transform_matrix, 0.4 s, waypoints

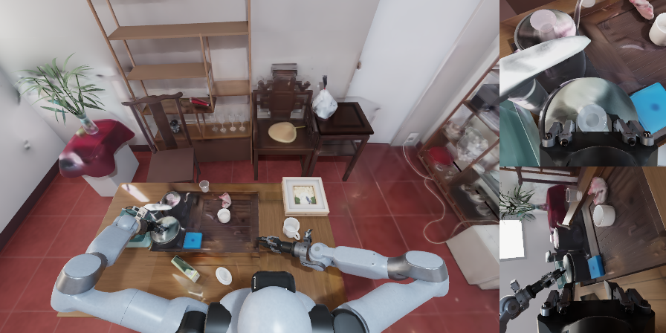R 375 13 189, 35 86 -37, -17 -33 -93, 45. L 486 539 105, 41 -20 -89, -45 -89 0, 42. Camera -55 37 1254, 65 2 -76, 1 -100 -2
right matrix: 0.922 -0.172 0.347 0.375 -0.386 -0.330 0.862 0.013 -0.033 -0.928 -0.371 0.189; gripper: 0.045
left matrix: 0.793 -0.449 0.411 0.486 -0.401 -0.893 -0.203 0.539 0.458 -0.003 -0.889 0.105; gripper: 0.042

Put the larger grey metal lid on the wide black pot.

right matrix: 0.922 -0.171 0.346 0.375 -0.385 -0.330 0.862 0.013 -0.033 -0.928 -0.370 0.189; gripper: 0.046
left matrix: 0.794 -0.449 0.409 0.488 -0.405 -0.893 -0.195 0.543 0.453 -0.011 -0.892 0.104; gripper: 0.028
